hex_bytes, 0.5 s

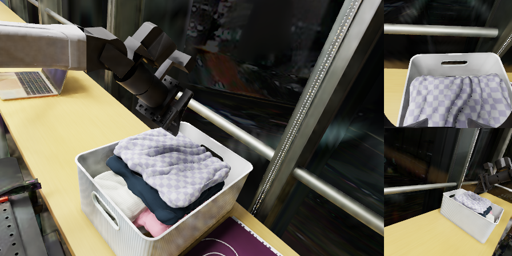R 0 301 523, 57 62 54, 70 -2 -71, 59. Camera 551, 10 48 87, 98 -21 0

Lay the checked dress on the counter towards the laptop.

6C78079F87F97687FF36C
